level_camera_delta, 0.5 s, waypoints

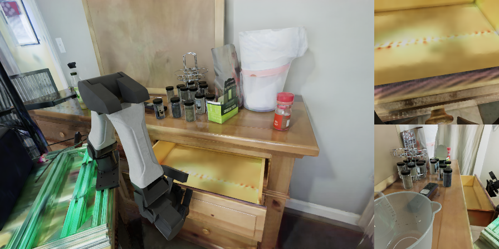R -77 547 423, 41 63 66, 84 1 -54, 60. Camera 360, -4 46 89, 100 9 0

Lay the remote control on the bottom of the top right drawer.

R501471499501499499501
